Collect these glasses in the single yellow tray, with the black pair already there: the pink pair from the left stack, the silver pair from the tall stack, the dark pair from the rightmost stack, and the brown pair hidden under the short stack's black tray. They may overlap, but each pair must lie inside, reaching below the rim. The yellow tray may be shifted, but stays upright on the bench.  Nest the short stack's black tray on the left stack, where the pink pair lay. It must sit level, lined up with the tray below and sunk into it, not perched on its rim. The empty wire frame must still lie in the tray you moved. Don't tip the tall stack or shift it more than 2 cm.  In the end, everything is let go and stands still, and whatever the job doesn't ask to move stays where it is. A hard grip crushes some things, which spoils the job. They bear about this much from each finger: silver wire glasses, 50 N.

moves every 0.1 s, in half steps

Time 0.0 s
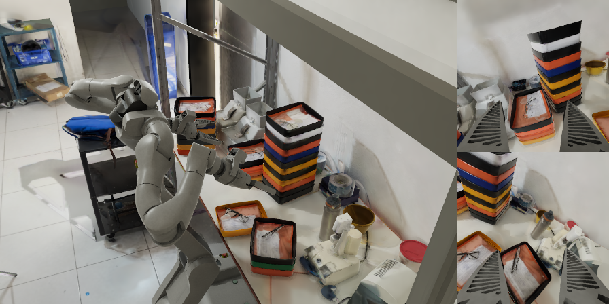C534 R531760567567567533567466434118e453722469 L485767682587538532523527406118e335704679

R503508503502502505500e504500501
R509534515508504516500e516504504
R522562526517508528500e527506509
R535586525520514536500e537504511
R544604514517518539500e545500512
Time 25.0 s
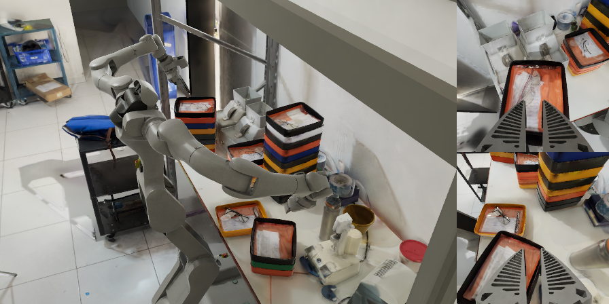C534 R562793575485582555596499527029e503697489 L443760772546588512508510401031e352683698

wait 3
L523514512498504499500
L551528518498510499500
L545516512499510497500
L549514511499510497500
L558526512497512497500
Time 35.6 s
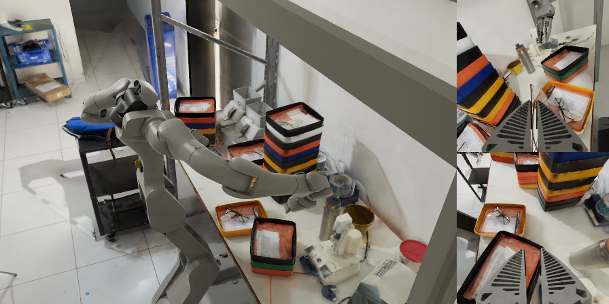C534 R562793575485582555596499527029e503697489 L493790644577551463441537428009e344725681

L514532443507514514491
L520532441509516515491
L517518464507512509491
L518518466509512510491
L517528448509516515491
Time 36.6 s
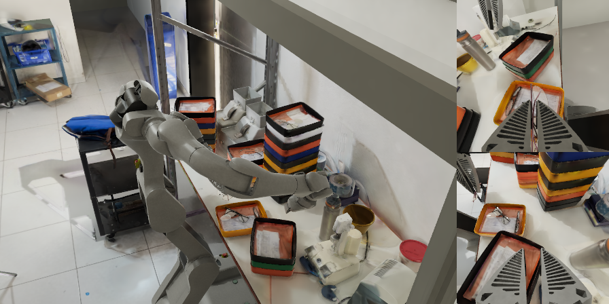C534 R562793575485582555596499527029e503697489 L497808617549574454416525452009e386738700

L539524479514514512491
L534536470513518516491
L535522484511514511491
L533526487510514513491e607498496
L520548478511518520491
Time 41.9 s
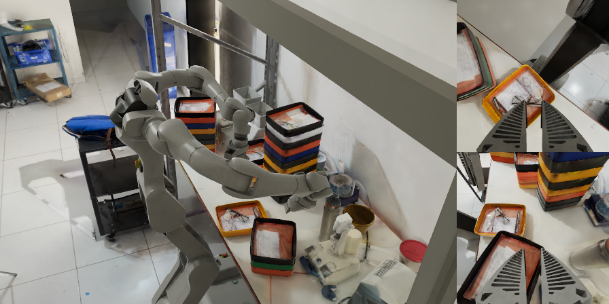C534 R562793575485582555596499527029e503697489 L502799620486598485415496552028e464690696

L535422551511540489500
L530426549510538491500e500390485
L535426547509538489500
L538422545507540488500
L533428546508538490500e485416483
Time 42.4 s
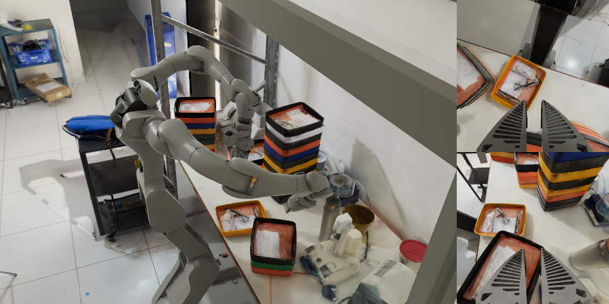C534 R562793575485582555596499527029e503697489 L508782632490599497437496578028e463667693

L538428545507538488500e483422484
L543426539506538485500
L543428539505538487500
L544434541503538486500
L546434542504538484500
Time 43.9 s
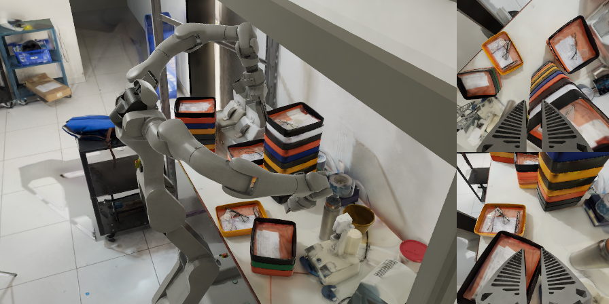C534 R562793575485582555596499527029e503697489 L539737657525596492528500596028e449644692

L538428539500540483500e455434478
L546410547499548480500e452448491
L542406551501554481500e452462502
L542404556502558479500e451464504
L530418544502548484500e460472503
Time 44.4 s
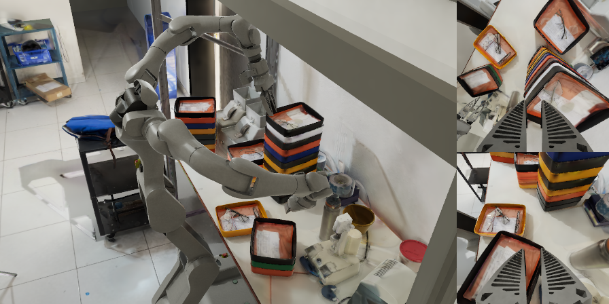C534 R562793575485582555596499527029e503697489 L548727663534593485547497588028e444637691

L513434533504538491500e469478502
L498456521504526495500e480486503
L495478507501512498500
L499492502
L503498503
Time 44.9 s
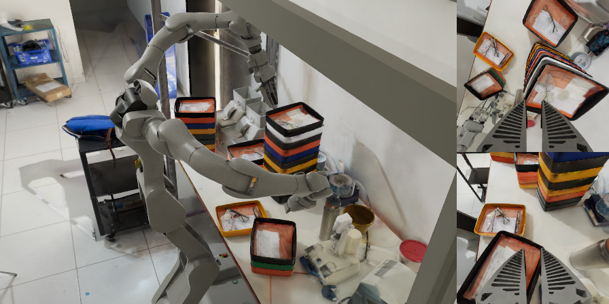C534 R562793575485582555596499527029e503697489 L548721666534592480559495581028e441635691

L503498503
L503498503
L503498503
L503498503
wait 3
L524518499499494502500
L548536498499488504500
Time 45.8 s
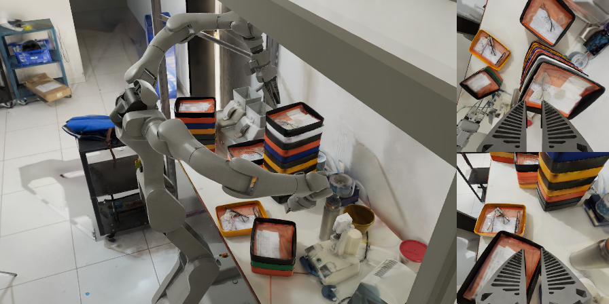C534 R562793575485582555596499527029e503697489 L552722667535592482557494582028e443636689

L536536491498492506500
L536538491497492507500e550504456
L548544493494488509500e563508441
L544526488497492503500
L536532486497492503500
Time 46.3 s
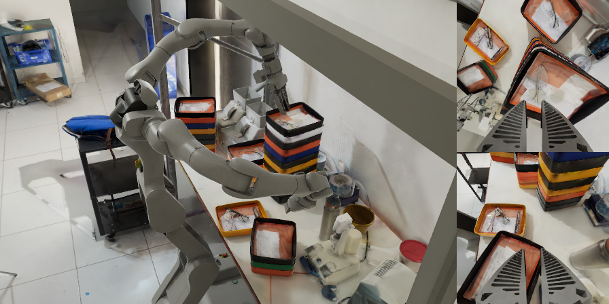C534 R562793575485582555596499527029e503697489 L563730667533593483549498587028e456639679

L536540491496492505500
L532542491498492506500e547524452
L517528494499496504500e529512464
L511520489
L508522490
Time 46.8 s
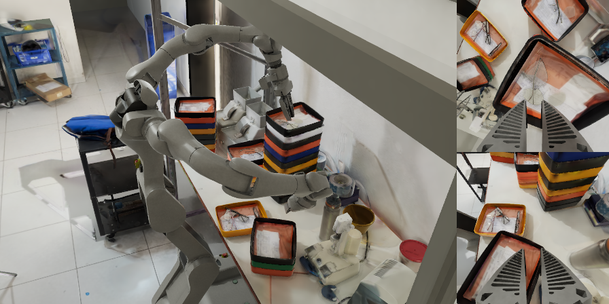C534 R562793575485582555596499527029e503697489 L568738666531594483546501589028e463643673

L503526493
L503522493
L501520492
L501516492
L499514491e504500491
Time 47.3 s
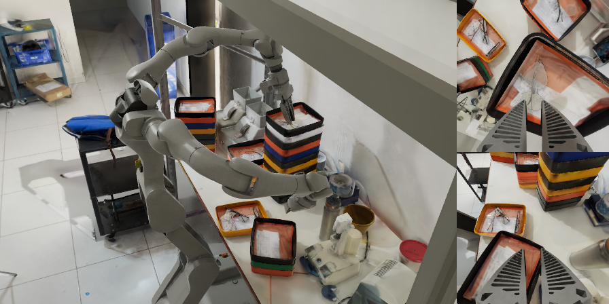C534 R562793575485582555596499527029e503697489 L569743667531594483545501589028e465645674

L499514491e504498489
L504506491
L502508490
L500508494
L499506493
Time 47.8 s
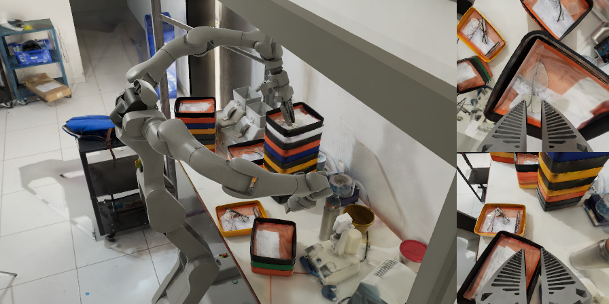C534 R562793575485582555596499527029e503697489 L570744666531594483546501589028e465645673

L499504493
L499502493
L498502495
L498502495
L498502495
L500502496
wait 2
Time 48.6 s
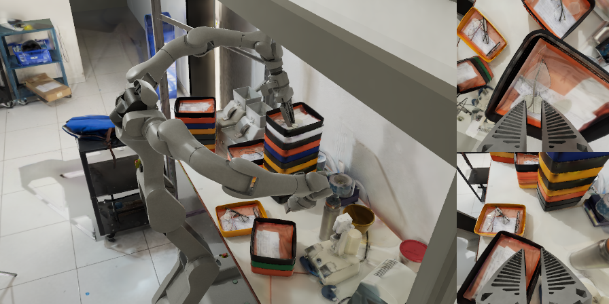C534 R562793575485582555596499527029e503697489 L569745666531594483546501589028e465645672

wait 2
L500498500500500500495
L500498500500500500495
L500500500500500500490
L500500500500500500490
L500500500500500500490
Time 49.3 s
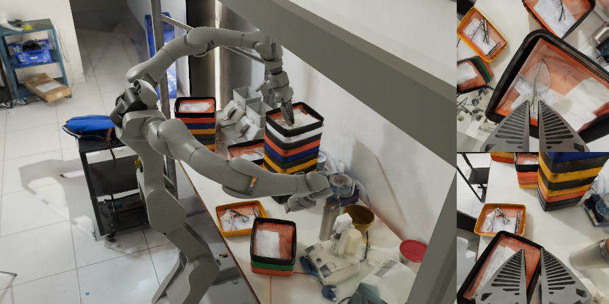C534 R562793575485582555596499527029e503697489 L569745665531594483546501589014e465645672

L500500500500500500492
L500500500500500500494
hold
hold
hold
L497460497503502497500
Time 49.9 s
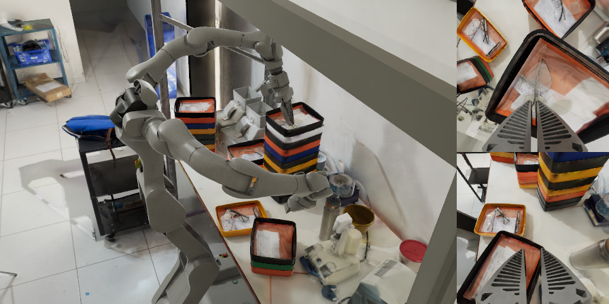C534 R562793575485582555596499527029e503697489 L569744665531593483546501589007e464644672

L495422491509502495500
L482416469515506491500
L471428449518508488500
L460452445515508491500
L461472452512506492500
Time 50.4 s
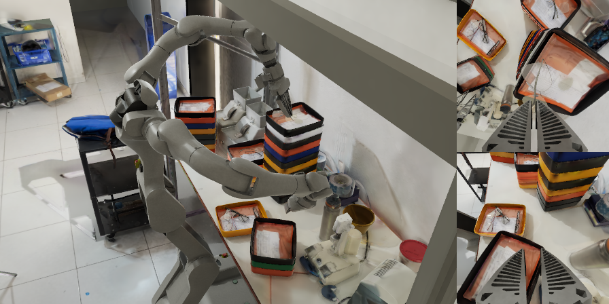C534 R562793575485582555596499527029e503697489 L564728654538592491550487586007e455633672

L467486459511504494500e466462488
L479492477508504497500e477470478
L490484477507504494500
L487488473504502495500
L486490475505504498500
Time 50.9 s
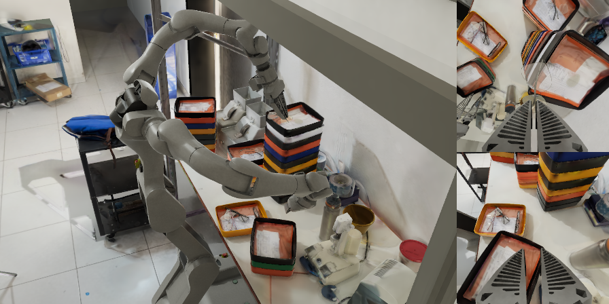C534 R562793575485582555596499527029e503697489 L559726647541591495551481584007e450627670

L489492480503504497500
L490496483
L493494486503502497500e487482480
L496494490e488482476
L496492488
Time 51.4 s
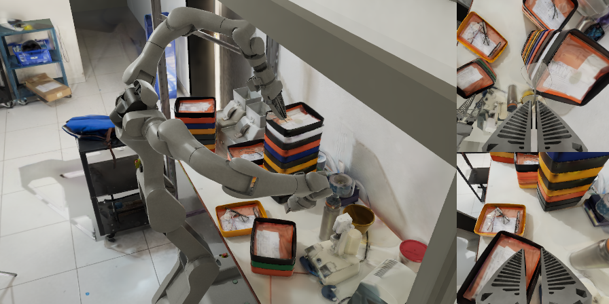C534 R562793575485582555596499527029e503697489 L557725644542590497552479583007e447624667

L494496487
L495498491503500499500
L495498491
L498498495
hold
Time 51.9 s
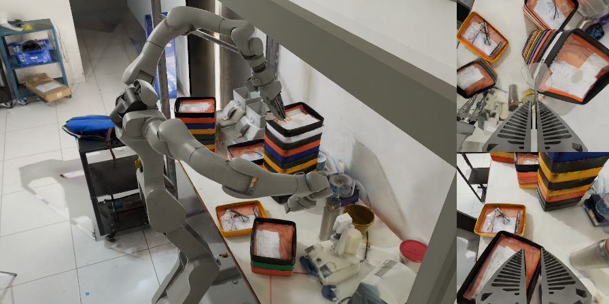C534 R562793575485582555596499527029e503697489 L556725642543590497552478582007e446623667

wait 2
L486526492502510494500
L474552485502520490500
L467562487501522492500
L465562486501520492500
L466564484501520492500
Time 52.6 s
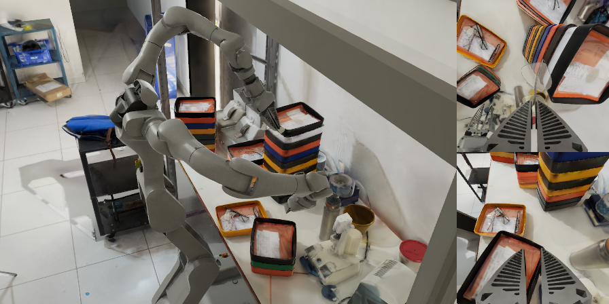C534 R562793575485582555596499527029e503697489 L550735639548587493562472574007e442625676

L464566481499520493500e492536563
L477542488500512496500e497530546
L475544488499512497500
L473556487500518496500
L464568481500520496500
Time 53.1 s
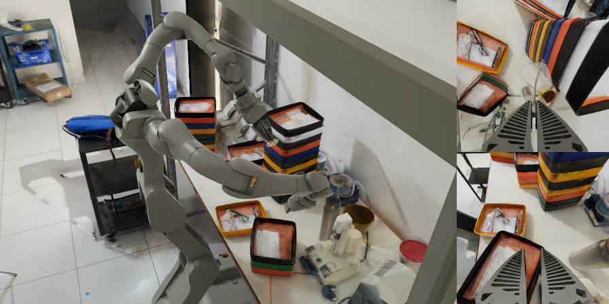C534 R562793575485582555596499527029e503697489 L543750635551585485571468562007e441633688

L474544485499512497500
L475542481499510497500
L474552479500516496500
L466564473499518497500
L475542481498510499500
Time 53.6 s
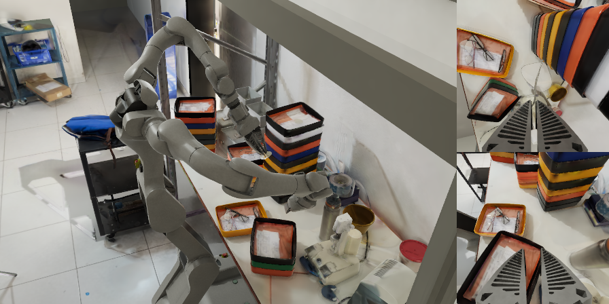C534 R562793575485582555596499527029e503697489 L536763630551583479578466553007e443640693

L477540478499510502500e515532517
L475550471500514500500e522538515
L465566469501516503500
L477542478499510502500
L480542475499508504500
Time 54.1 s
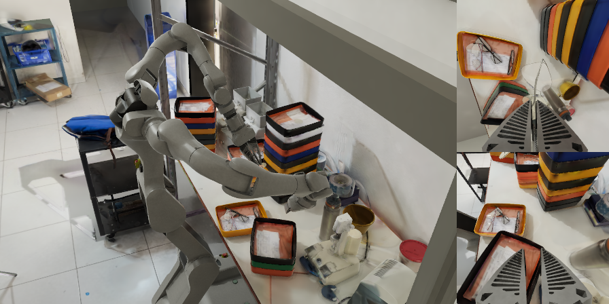C534 R562793575485582555596499527029e503697489 L531772625549583474582466546007e447646696

L478554469500512504500
L473566465500514506500
L483542478500508504500e523532501
L485544479500506506500e527534498
L483560478501508509500
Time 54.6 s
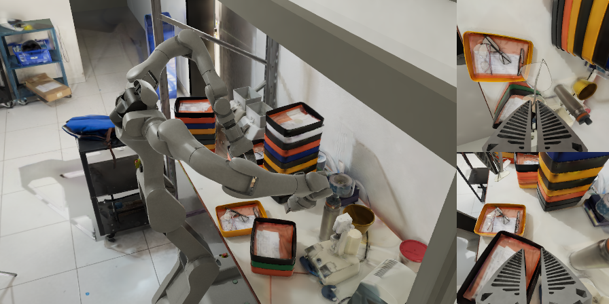C534 R562793575485582555596499527029e503697489 L526785617542585469588471538007e455653694

L479572472500510511500
L487546480500506506500
L490546481501506509500
L492560477499506513500
L490570470498506514500
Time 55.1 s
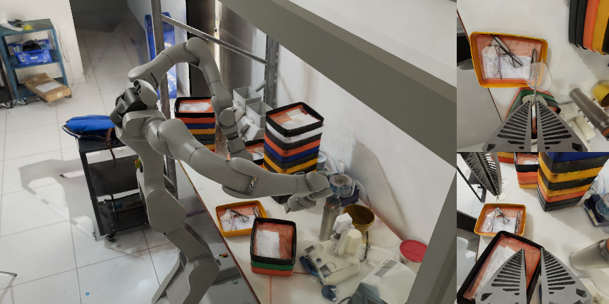C534 R562793575485582555596499527029e503697489 L523800612532589467592479533007e464661689

L493546480501504509500
L495546485501506509500
L495562485500506515500e529550482
L494574483500504517500e534562475
L492554493502502512500
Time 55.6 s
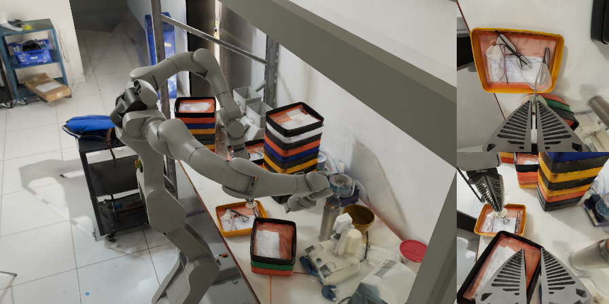C534 R562793575485582555596499527029e503697489 L522812607521591466595489530007e471671684

L494554498502502512500
L497566501500504515500
L496572499500504515500
L497550497500502511500
L497542497501502507500
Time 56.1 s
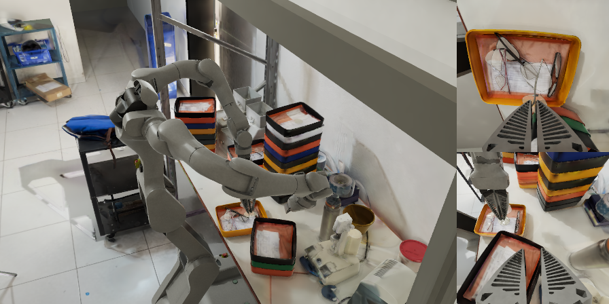C534 R562793575485582555596499527029e503697489 L521826607510593466596500528007e476680677

L500540500
L498538499500502504500
L498530499
L500524500
L497522501
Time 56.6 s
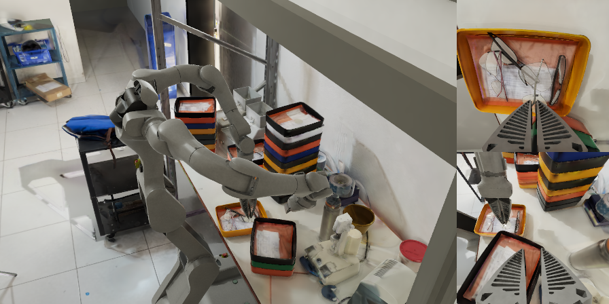C534 R562793575485582555596499527029e503697489 L521833607507594466596503527007e478686674

L497518501499500502500
L499514502
L499514502
L499514502501502503500
L500514500
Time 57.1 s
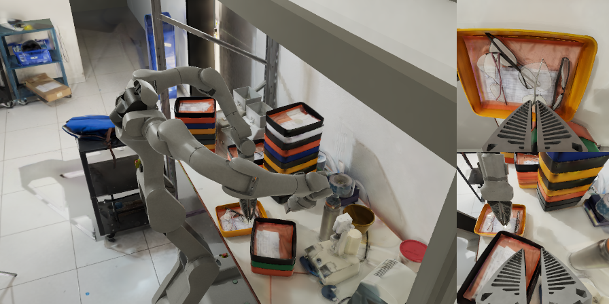C534 R562793575485582555596499527029e503697489 L521837607505594466596504527007e479689672

L502510501
L497506501
L499504502
hold
hold
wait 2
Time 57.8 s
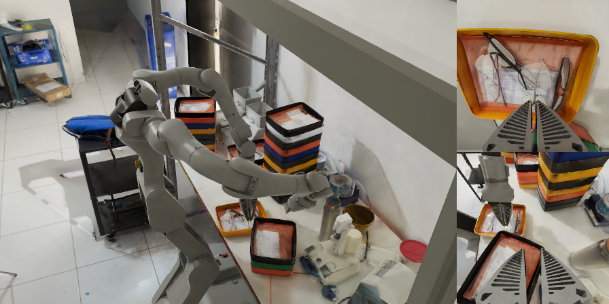C534 R562793575485582555596499527029e503697489 L521838607505594466596505527007e479690672

hold
hold
L500500500500500500523
L500500500500500500523
L500500500500500500515
hold
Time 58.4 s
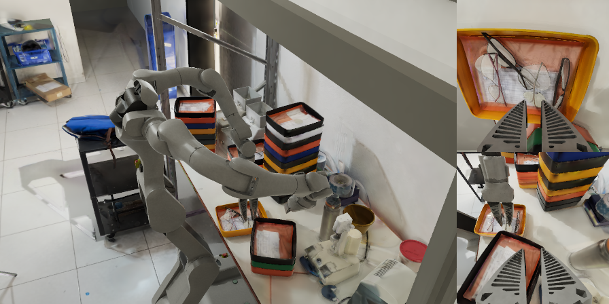C534 R562793575485582555596499527029e503697489 L521838607505594466596504527028e479689672

hold
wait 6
L500454500498500499505
L500410500497502497505
L501386509495504496500
L497384518495504496500
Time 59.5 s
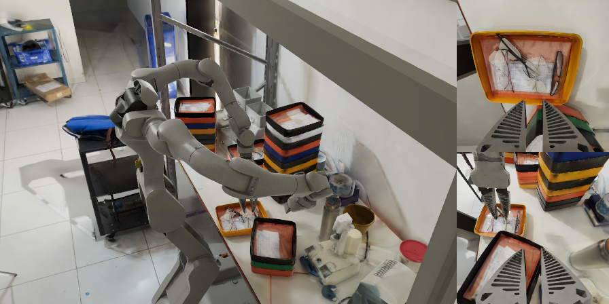C534 R562793575485582555596499527029e503697489 L520822607506593463597504524031e475678678

L485390531495502496500
L474396543493504495500
L483438532e456462551
L503474510e479490524
L499498504
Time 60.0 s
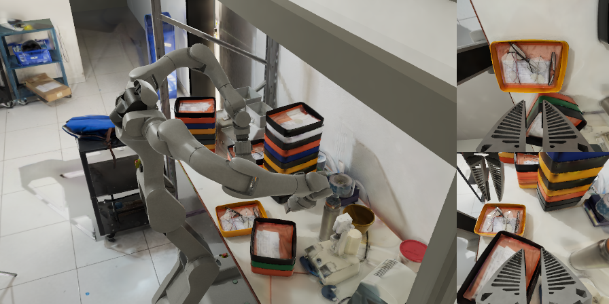C534 R562793575485582555596499527029e503697489 L517806613507591460598502521031e467667688

L495502502
L496500500
hold
hold
hold
L508498529503498497500e491492507
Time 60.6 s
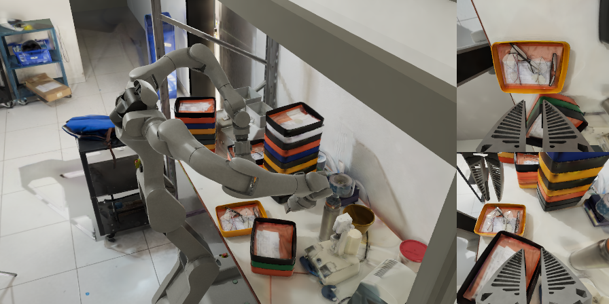C534 R562793575485582555596499527029e503697489 L516806614507592460598502522031e465666689

L519494607513494494500e470476527
L529484700521490491500e439458549
L518468760523488490500e409448565
L496454772523486492500e388448569
L467448748519484495500e377460565
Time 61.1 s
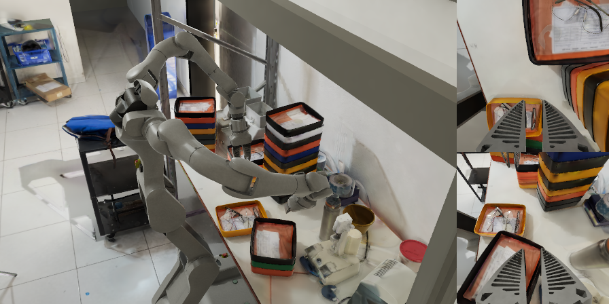C534 R562793575485582555596499527029e503697489 L514803670512597480595494529031e448657701

L446456703512486496500e381474555
L444468639506490496500e399488541
L467476575501494496500e435496523
L493484523e473498508
L503494503
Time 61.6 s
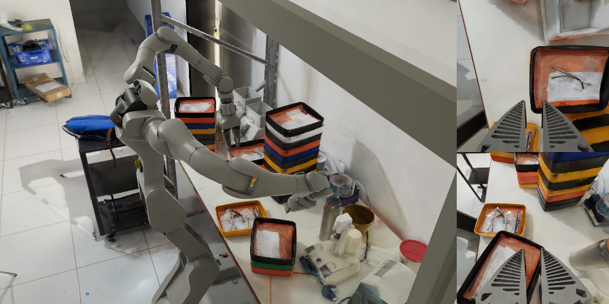C534 R562793575485582555596499527029e503697489 L504798696514598486593491535031e430655709

hold
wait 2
L492508514
L482516529499502502500
L487530523
L496544509497500501500e500544517
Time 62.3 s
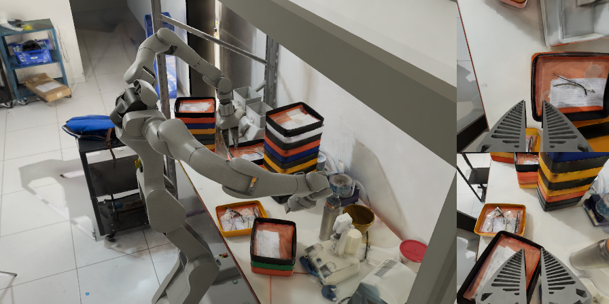C534 R562793575485582555596499527029e503697489 L502801699514598485594492534031e430656710

L497548501e501548518
L487550501
L490540503
L497522503
L500516500
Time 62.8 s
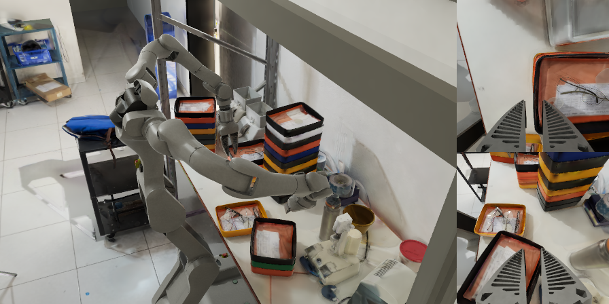C534 R562793575485582555596499527029e503697489 L501810699513598484594493535031e431664712

L502516501
L500516500e500518506
L502514501e498518506
L495516502
L495514502
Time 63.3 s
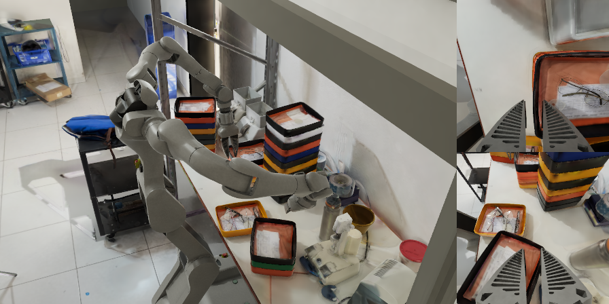C534 R562793575485582555596499527029e503697489 L502814699513598484594493534031e432667713

L499512504
L500512504
L501506503
hold
hold
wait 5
